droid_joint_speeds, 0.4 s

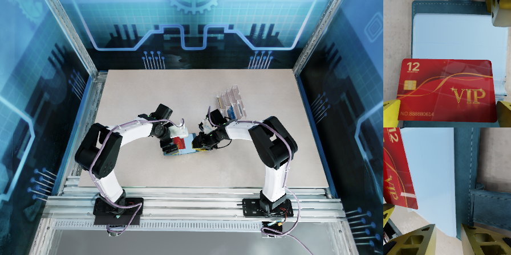R joints 32 111 57 -15 -38 31, 263 -12 19, -10 68 -73, 11 -72 -69, 22. L joints -29 101 57 -28 17 46, 292 88 36, 11 -39 -91, -98 -21 -3, 84. Camera -159 -6 953, 50 1 -87, 1 -100 -1

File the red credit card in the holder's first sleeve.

[0.00, 0.00, 0.00, 0.00, 0.00, 0.00, 0.76, 0.00, 0.01, 0.01, 0.00, 0.01, 0.00, 0.21]
